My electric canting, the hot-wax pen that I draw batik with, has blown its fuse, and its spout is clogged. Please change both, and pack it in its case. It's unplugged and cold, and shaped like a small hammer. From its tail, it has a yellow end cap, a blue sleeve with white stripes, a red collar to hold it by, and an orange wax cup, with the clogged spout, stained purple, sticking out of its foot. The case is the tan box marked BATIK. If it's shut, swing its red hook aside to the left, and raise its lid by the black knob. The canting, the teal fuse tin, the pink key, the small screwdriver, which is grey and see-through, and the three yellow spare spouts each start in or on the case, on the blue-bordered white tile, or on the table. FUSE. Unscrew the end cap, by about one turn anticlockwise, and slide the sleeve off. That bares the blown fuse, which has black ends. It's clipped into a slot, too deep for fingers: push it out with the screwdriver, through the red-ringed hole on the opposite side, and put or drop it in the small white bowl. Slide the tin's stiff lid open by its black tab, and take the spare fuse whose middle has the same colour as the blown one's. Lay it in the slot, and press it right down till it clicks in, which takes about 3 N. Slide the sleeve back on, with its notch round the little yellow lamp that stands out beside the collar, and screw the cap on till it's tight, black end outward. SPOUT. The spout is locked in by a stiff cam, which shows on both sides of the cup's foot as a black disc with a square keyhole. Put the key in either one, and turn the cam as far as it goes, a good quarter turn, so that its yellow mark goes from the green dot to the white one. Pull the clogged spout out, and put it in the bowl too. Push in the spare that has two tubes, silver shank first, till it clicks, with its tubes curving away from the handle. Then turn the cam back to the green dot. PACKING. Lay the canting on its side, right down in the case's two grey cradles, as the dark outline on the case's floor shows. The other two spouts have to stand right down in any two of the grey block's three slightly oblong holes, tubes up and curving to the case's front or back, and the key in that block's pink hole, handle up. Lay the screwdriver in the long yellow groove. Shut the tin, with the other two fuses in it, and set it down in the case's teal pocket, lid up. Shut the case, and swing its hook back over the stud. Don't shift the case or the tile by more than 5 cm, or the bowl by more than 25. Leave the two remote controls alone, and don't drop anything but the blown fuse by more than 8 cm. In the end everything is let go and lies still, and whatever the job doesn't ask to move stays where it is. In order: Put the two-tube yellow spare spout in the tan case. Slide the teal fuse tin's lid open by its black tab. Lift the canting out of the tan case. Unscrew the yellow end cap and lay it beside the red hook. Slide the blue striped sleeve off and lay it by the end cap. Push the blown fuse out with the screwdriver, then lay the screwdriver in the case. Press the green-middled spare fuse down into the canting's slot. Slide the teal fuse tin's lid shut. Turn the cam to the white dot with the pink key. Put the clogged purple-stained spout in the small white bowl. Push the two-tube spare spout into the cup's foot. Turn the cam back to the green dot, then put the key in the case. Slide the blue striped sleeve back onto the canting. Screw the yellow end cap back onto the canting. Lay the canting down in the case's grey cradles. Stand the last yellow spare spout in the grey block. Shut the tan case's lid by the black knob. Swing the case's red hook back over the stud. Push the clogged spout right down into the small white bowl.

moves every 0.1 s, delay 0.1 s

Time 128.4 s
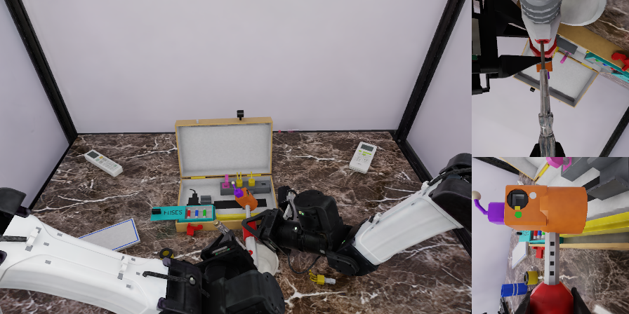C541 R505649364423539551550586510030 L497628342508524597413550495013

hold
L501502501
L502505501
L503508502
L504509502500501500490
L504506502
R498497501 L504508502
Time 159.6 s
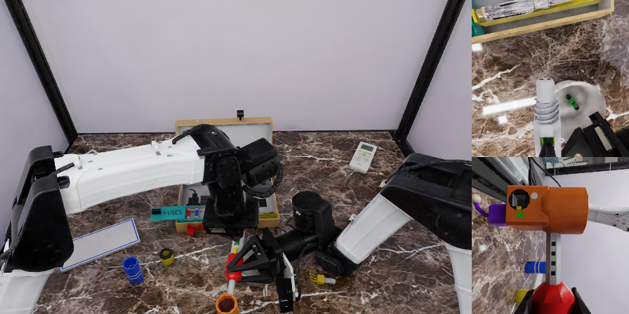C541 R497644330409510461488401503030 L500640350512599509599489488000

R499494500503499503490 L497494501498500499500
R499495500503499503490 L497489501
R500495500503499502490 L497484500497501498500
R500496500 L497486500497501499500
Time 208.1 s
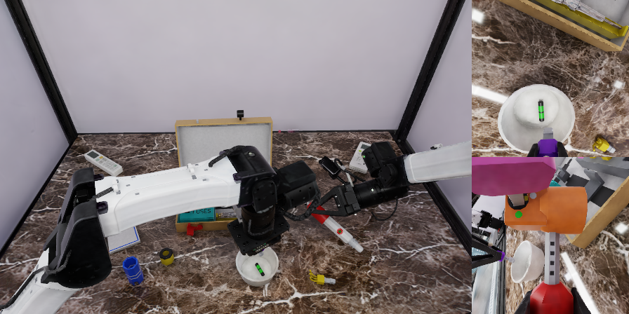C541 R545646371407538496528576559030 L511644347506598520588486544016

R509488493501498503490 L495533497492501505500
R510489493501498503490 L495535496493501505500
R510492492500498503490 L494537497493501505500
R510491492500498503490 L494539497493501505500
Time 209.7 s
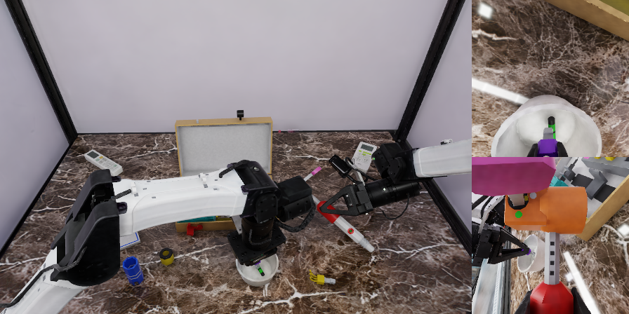C541 R549643370406535494525576560030 L509655347502599514589492544016

hold
hold
hold
hold
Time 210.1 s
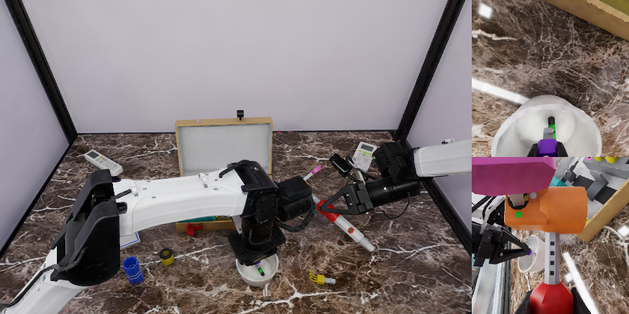C541 R549642370406535495524575561030 L509655347502599514590492544016

hold
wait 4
L500499499500500500515
L500499499500500500515
L500499499500500500511
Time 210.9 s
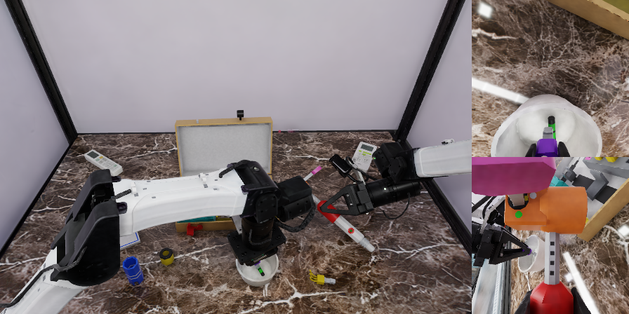C541 R549642369406535495524575561030 L510655346502599513590492544030

hold
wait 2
L499486500
L499472500
L498461511507502502500
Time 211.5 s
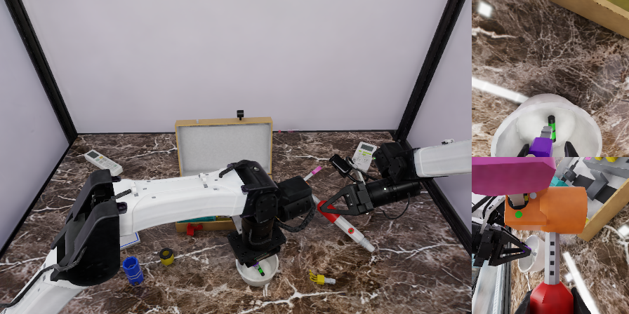C541 R549642369406535495524575561030 L509654346502599513590493544030

L497455522513504504500
L490470535519507508500
L484486544521508512500
L484497539518507512500
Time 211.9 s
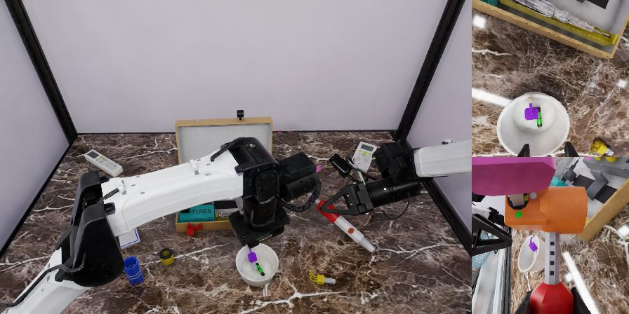C541 R549642369406535495524575561030 L510642352502597525592488538030

L486500546520507511500
L488501553522507510500
L492501549520506507500
L494499552522507506500
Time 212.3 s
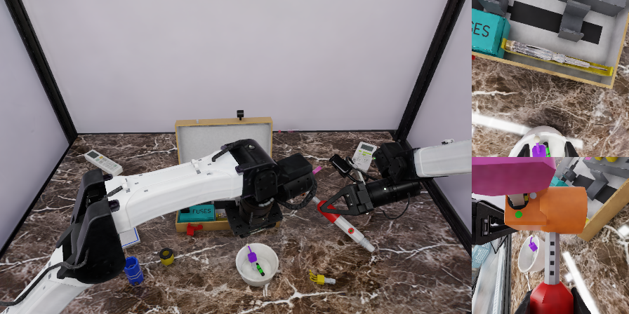C541 R549642369406535495524575561030 L506644362494592539595493530030

L496496556524507505500
L498493549522507504500
L499487554525507502500
L499484557527507501500
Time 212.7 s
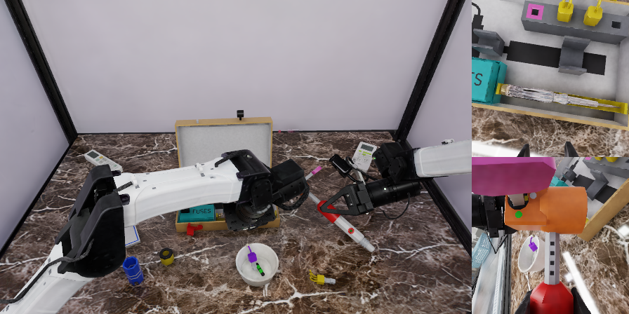C541 R549642369406535495524575561030 L504650373490585551597498522030

L500481550524506501500
L501476553526506499500
L504471553526506498500
L502475549525506499500
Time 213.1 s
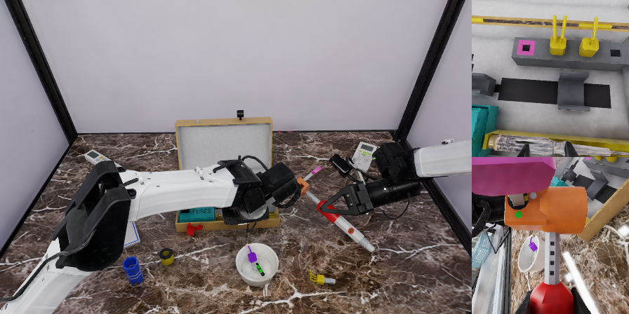C541 R549642369406535495524575561030 L502655383490576564599501514030

L504472540521504498500
L505470537520503497500
L505470533519502497500
L503473533518501496500
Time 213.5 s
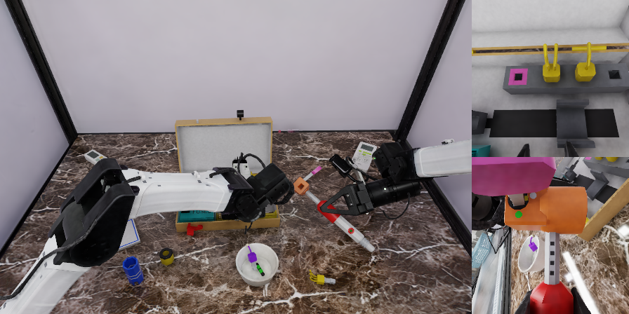C541 R549642369406535495524575561030 L502656390493569572600504506030

L501476533518500496500
L500478534517499495500
L498480533516498495500
L499481527514498496500
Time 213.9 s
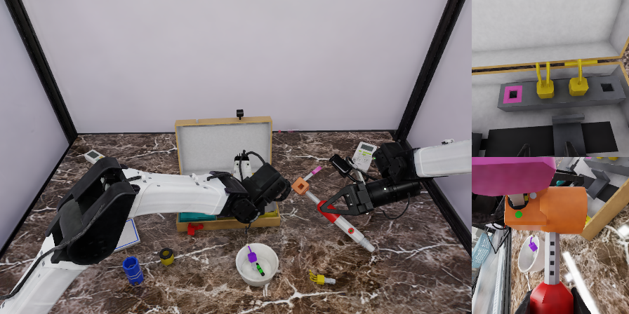C541 R549642369406535495524575561030 L502656395495563578600503504030

L501483522513499497500
L501484519511499498500
L500486516509498498500
L498486514508498498500
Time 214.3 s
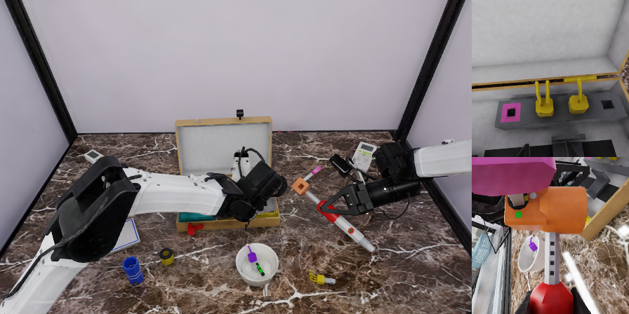C541 R549642369406535495524575561030 L503654398497558581600502502030

L497488513507497498500
L497489511507497498500
L497489511506497498500
L497490509505497498500
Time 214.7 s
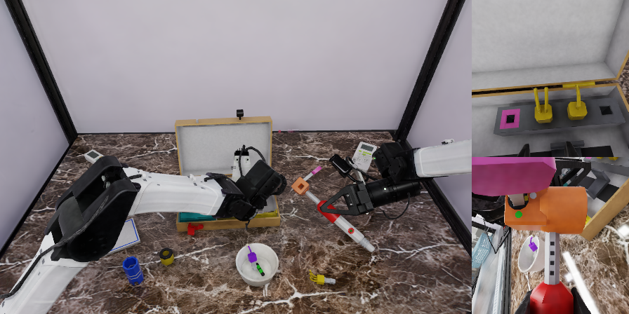C541 R549642369406535495524575561030 L502653400497556583600501503030

L498493506504498499500
L499496503
L500498501
L501500499
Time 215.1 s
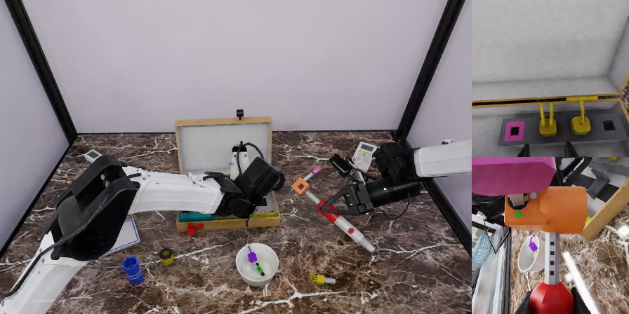C541 R549642369406535495524575561030 L502651402496552585600500505030

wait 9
L500502502499499500500
L500504506500498501500
L500506511
L500507514
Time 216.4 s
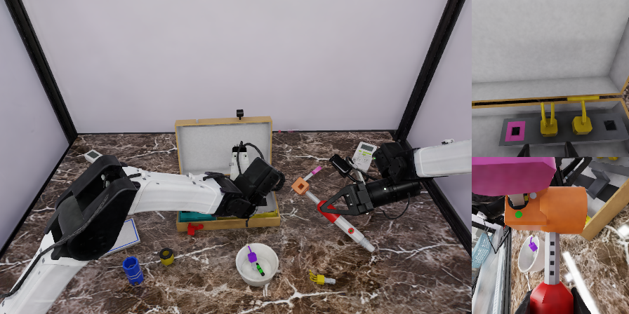C541 R549642369406535495524575561030 L502652402496553585600500505030

L499507515
L497505516
L499502517
L501501516
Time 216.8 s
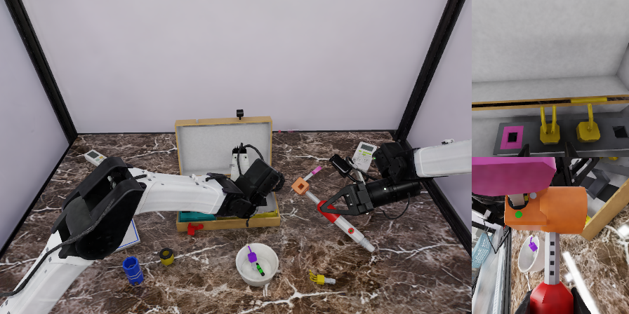C541 R549642369406535495524575561030 L501655404494553585600502506030

L503501516
L503501514
L504500511
L504498509502500497500
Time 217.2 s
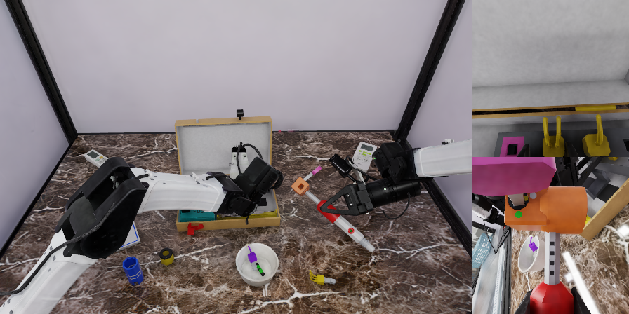C541 R549642369406535495524576561030 L500656406492553585600503507030

L505497508502500497500
L505497508502500497500
L505498508501500497500
L504498507
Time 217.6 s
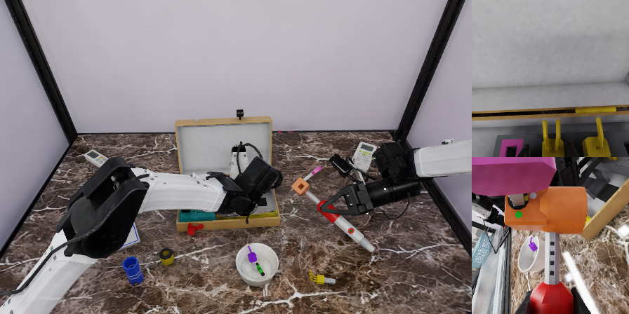C541 R549642369406535495524576561030 L501656407493552585600502507030

L502498505
L501499502
hold
L502500499
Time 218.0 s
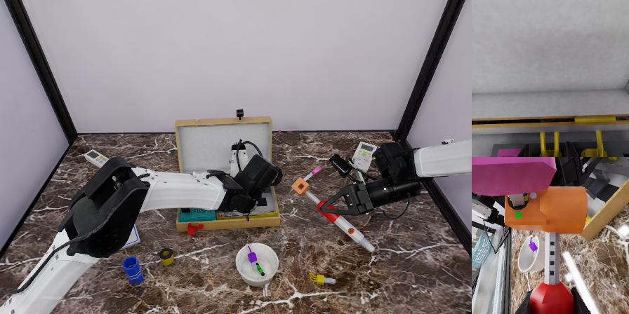C541 R549642369406535495524576561030 L501656409493552585600501507030

hold
hold
L501499499500501500480
L501500499500500500480
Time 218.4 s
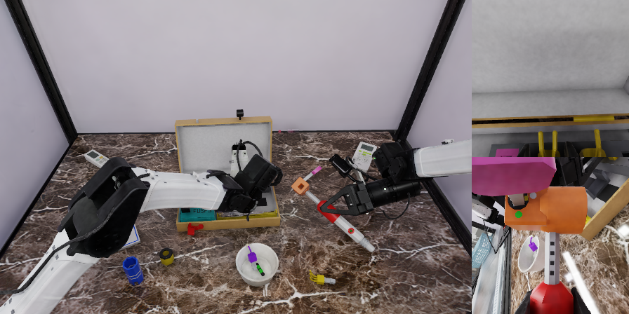C541 R549642369406535495525576561030 L501656409494552585600500507023

L500499499500500500487
L499500499500500501494
L499500499500500501494
L499500499500500501494
L499500499500500501504
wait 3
L499493499
L499487499
L499481499
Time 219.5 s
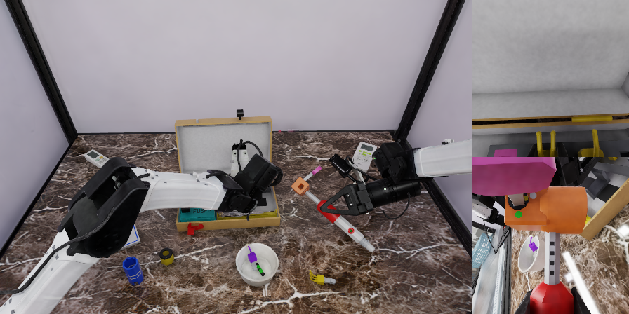C541 R549642369406535495525576561030 L501656409494552585600501506016

L499474499
L499470499
L499467499
R486501505499503500490 L499460495504498494500
